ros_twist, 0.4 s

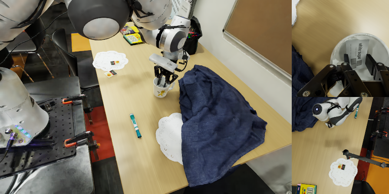R 613 95 70, -15 -9 -98, -51 86 0, 36. Camera 252 -468 650, 30 62 -72, 93 -36 8

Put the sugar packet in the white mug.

twist: {linear: {x: 0.000, y: -0.001, z: -0.001}, angular: {x: 0.00, y: 0.00, z: 0.00}}
gripper: {position: 0.026}
